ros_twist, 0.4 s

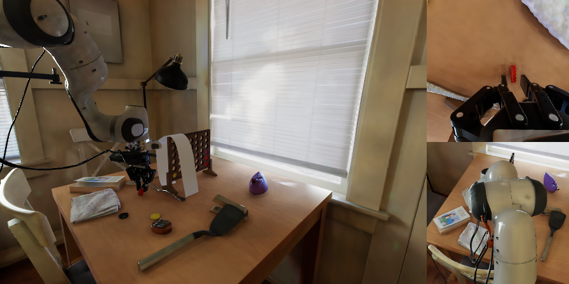R 558 287 32, 0 0 -100, -45 89 0, 30. Camera 184 -509 429, 69 69 -23, 70 -71 0

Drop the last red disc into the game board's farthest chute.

twist: {linear: {x: -0.012, y: -0.003, z: 0.000}, angular: {x: 0.00, y: 0.00, z: 0.07}}
gripper: {position: 0.030}
